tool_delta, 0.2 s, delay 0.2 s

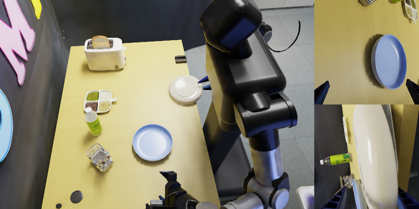R 256 1049 875, -95 28 -12, 28 96 2, 62. L 16 944 263, -52 61 60, 3 -69 73, 103. Camera 1105, 0 82 57, 100 0 0

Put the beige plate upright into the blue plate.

R503434500516501499483 L500500500
